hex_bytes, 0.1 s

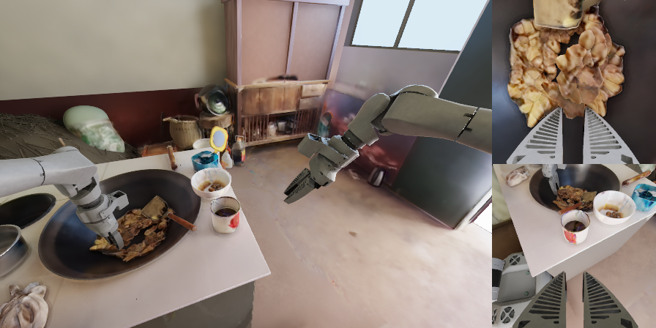R 146 435 483, -52 85 8, 16 0 99, 30. L -482 669 465, -7 99 9, 90 11 -42, 37. Base. Camera 621, 1 55 84, 100 -2 0

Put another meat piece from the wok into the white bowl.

800800800800800800BB27F68017C57F38007FBB6F800800800
